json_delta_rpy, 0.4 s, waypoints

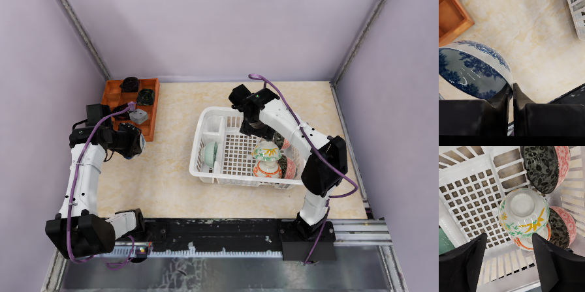R 318 -144 180, 37 -29 -88, -41 -90 12, 66. L 251 292 199, 47 -33 -82, -52 -85 4, 4. Camera -154 -17 947, 48 3 -87, 0 -100 -3

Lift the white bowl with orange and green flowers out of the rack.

{"right": {"position": {"x": -0.8, "y": -20.8, "z": -21.4}, "rotation": {"roll": -9.1, "pitch": 1.7, "yaw": 2.0}, "grip": 0.78}, "left": {"position": {"x": -13.6, "y": 59.8, "z": -37.2}, "rotation": {"roll": 13.6, "pitch": 9.0, "yaw": -1.9}, "grip": 0.00}}
